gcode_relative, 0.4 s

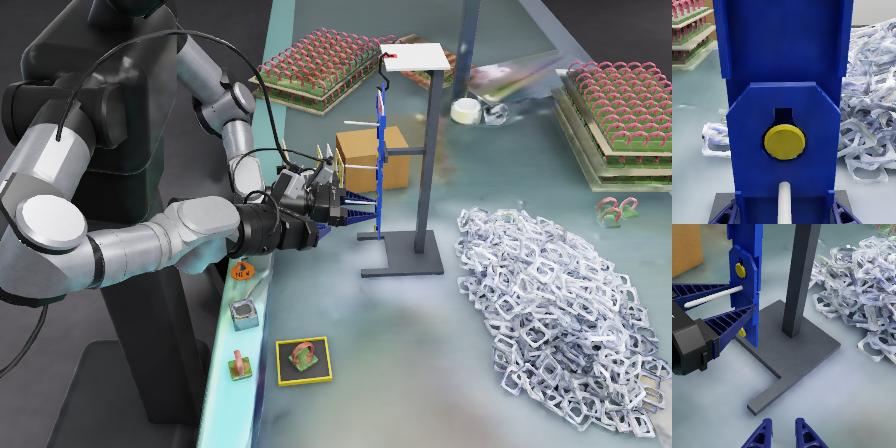R 376 -157 244, 65 64 -41, 73 -67 11, 13. L 486 24 148, 100 0 -7, 0 -100 0, 44. Camera 384 -1032 962, 1 78 -63, 100 -2 -1

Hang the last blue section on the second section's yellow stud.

T1 G91 G1 X0.0 Y0.0 Z0.0 A0.0 B0.0 C0.0 S13.5
T2 G91 G1 X0.5 Y-0.5 Z-5.1 A0.0 B0.0 C0.0 S30.7
